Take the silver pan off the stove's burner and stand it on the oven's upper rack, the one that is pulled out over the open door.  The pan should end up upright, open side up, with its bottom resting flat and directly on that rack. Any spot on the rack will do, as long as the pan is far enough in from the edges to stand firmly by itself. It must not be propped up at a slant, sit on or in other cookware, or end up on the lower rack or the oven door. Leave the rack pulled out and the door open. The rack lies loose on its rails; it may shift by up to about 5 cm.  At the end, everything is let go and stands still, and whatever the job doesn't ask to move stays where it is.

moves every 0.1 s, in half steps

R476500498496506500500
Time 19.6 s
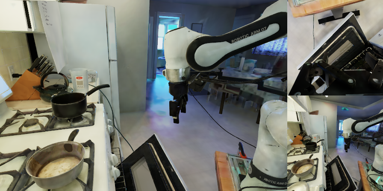C520 R537580400516599502449510415084e637486362

R453498497492510501500
R411496493486520501500
R374494490480528502500
R346492491474532501500
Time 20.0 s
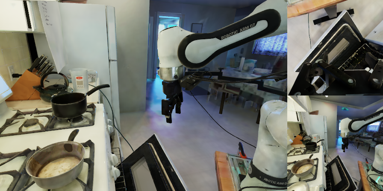C520 R528580398514599495442505419084e629485365

R332496493472536499500
R327496495472536499500
R327496497472536499500
R329494497470536497500
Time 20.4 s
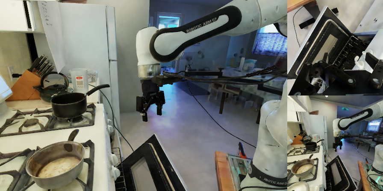C520 R505580396510598481429493429084e610484373

R331492497470538497500
R333492495470536497500
R335492494470536497500
R337494494469536495500
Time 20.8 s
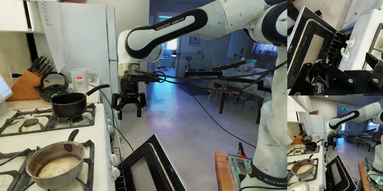C520 R482580394503594467418483445084e591489381

R337494494469536495500
R337496494469534495500
R336498492470534497500
R344500491472532497500
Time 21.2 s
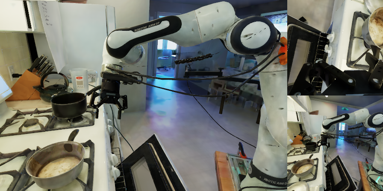C520 R460581393496589454410477463084e576498388

R352502489472530497500
R368502489476526496500
R380500490478522496500
R401498492482518498500
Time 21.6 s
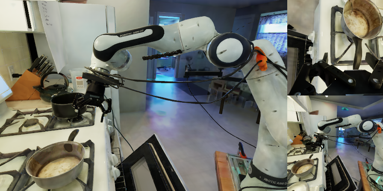C520 R442583392489584446406473478084e564509393

R413496493484516498500
R433494493486512497500
R447492493488510497500
R465490495490506497500
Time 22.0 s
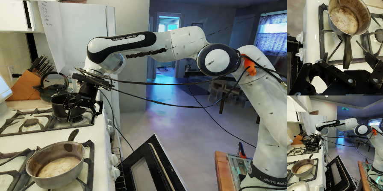C520 R433584392485581443405472485084e558517395

R479490494494504497500
R487488495494502497500
R491488493
R493488493
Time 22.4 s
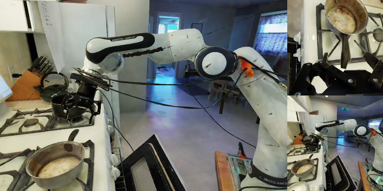C520 R432584392485580442405472486084e556519396

R495490494
R496492496
R496496498
hold
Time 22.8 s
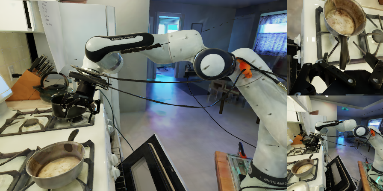C520 R431583391486579441405473487084e556520396

hold
hold
hold
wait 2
R499520486502498500492
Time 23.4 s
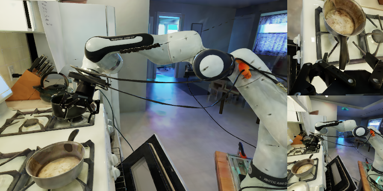C520 R431583391486579441405473487083e555521396

R495540472502496500492
R492560461502494500486
R487574455502492502492
R486576457502494504487
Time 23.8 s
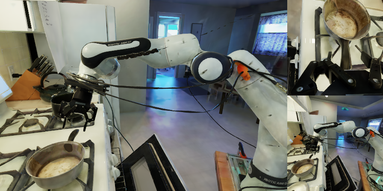C520 R430589385489579440404475484067e553523394

R488572463503496506493
R491558471503498506491
R496546476503498506500
R498534484503498506495
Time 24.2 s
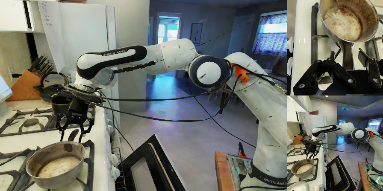C520 R428598380490579440404475484057e551526393

R499526488503498506500
R499518494503498508460
R500512498503498508460
R502510500503498506460
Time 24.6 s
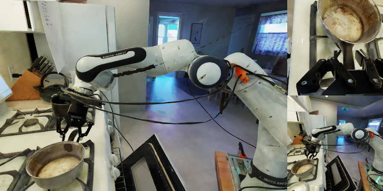C520 R428600378490579440405475484043e551526392

R502508500503498506460
R502508500503498506467
R502508500503498506475
R504508500503498506476
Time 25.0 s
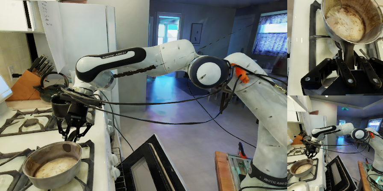C520 R428600378489579440405474483024e551526392

R504508500502498504476
R506508501502500504476
R508508501
R508508501
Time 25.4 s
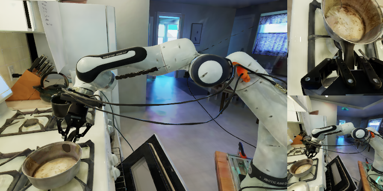C520 R427600378487579441405472483024e551525392

R508508501
R508508501
R512496503
R513484505
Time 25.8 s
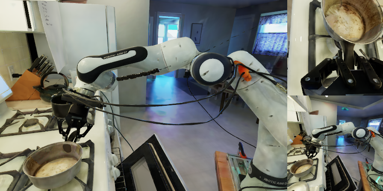C520 R428600378487580441405472483024e552523392

R517462510
R521440512
R521428514
R521418512
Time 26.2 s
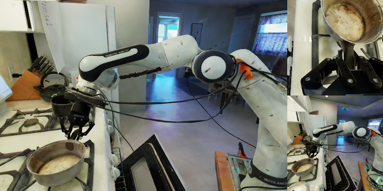C520 R430598380487580441406472483024e554521392

R517426506
R512438503
R508452499
R506460499
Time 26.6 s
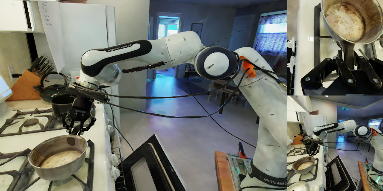C520 R431594381487580441406472483024e555519392

R506462499
R504462500
R502462500
R498470502
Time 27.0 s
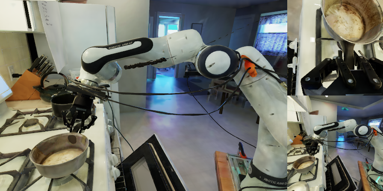C520 R432591380488580441406472482024e556518392

R494482503
R492496503
R492504501
R494508501
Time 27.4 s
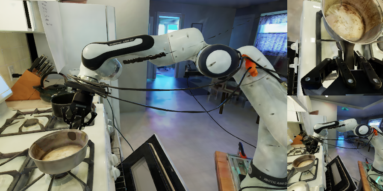C520 R433588381488580441405473483024e556517392

R492508501
R492508501
R492508501
R494506499
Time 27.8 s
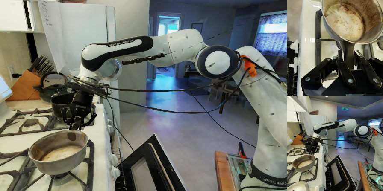C520 R432589381488580441405473483024e556518392

R496502498
hold
hold
hold
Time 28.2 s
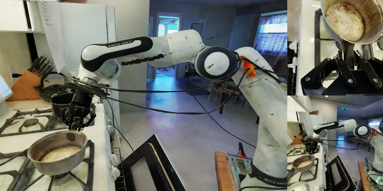C520 R431590381488580441405473483024e556519392

hold
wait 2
R515500513500504500490
R528500523500510500490
R553500543500520500490
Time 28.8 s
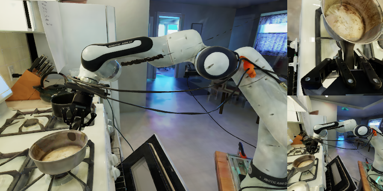C520 R432590383487580442405473484024e557518393

R576498557498528500490
R604494574498538502490
R627490584498546502490
R645490588498550502490
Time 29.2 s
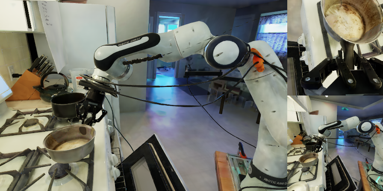C520 R441590395478580444403474501024e565508394

R655492587500550502490
R661496584500550504490
R661500582502550504490
R659502581502550504490
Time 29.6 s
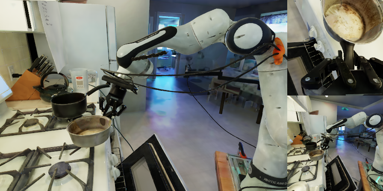C520 R458590412465580450406475525024e581496391

R657504581502550504490
R655504581502550504490
R653506581504550504490
R649512582504550504490
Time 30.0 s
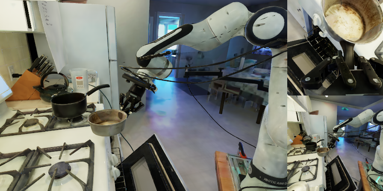C520 R476590427455580460415475546024e594489388

R647520580504552504490
R640536576504552504490
R636550575504552502490
R626570570504544502490
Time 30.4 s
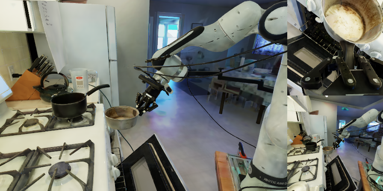C520 R493595442446580473430475566024e602487386

R617586565504538502490
R602602556504524502490
R589614549506514501490
R571630543506506499490
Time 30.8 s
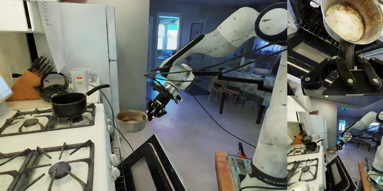C520 R506608451442579480439475575024e601487389

R556642539506502499490
R541652532508500497490
R531656529508500497490
R519656526508500497490
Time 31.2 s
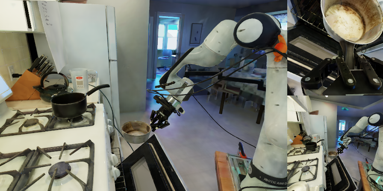C520 R511626454441579480440475576024e593492397

R513656525508500499490
R506656521506500499490
R504656518506500497490
R489654513506500497490
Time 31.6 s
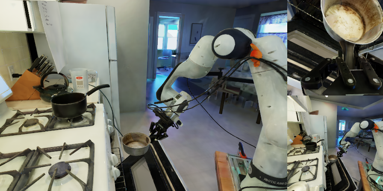C520 R510649456441578480440474576024e580504408

R475650511508500497490
R452638503508500497490
R437626496506500497490
R423604490506500495490
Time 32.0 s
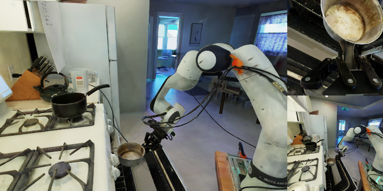C520 R503665456440578480440474576024e571516416

R414586486506500495490
R410564485508500495490
R410548483506502495490
R418536482505504493490
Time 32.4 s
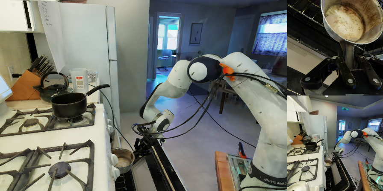C520 R486675453440578479438472574024e562528416

R424530483503506494490
R434526486503506494490
R442526488503506494490
R455534490503504494490
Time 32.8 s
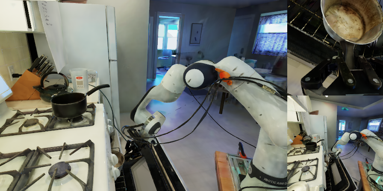C520 R472677450440577480439472574024e557534414

R465540493503504494490
R482550498503504492490
R494556501503504492490
R506554503503504492490
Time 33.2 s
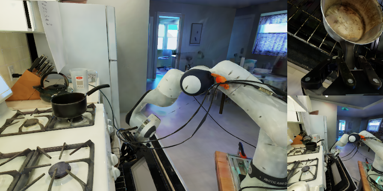C520 R466681449440578480439472574024e554539413

R512552503503504494490
R517542504503504494490
R517534504505504493490
R517522504506504495490
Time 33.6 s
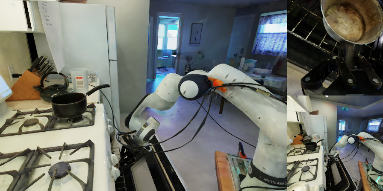C520 R466686449441578480439473575024e553544413

R516516502506502495490
R518512500504502496490
R520510500504502496490
R520510500504502496490
